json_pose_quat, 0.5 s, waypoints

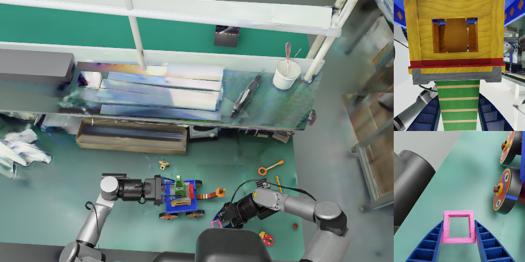R 238 -57 76, -31 63 -71, 90 43 -2, 42. L 348 125 224, 13 -96 -26, 99 14 0, 45. Camera 57 56 1356, 45 1 -89, 6 -100 2
{"right": {"position": [0.238, -0.057, 0.076], "rotation": [0.324, -0.498, -0.781, -0.194], "gripper": 0.042}, "left": {"position": [0.348, 0.125, 0.224], "rotation": [0.459, 0.519, 0.599, -0.401], "gripper": 0.045}}

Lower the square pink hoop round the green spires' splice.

{"right": {"position": [0.258, 0.016, 0.260], "rotation": [0.315, -0.518, -0.768, -0.205], "gripper": 0.028}, "left": {"position": [0.348, 0.126, 0.224], "gripper": 0.036}}
